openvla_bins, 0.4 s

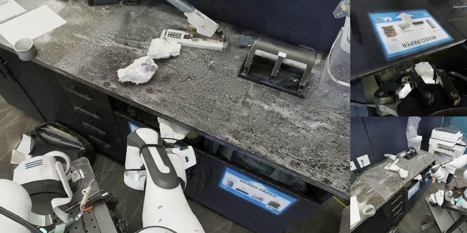R -35 100 1015, -8 -27 96, -86 -47 -20, 35. Camera 757, 0 -58 -81

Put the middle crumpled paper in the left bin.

132 109 148 136 131 133 0
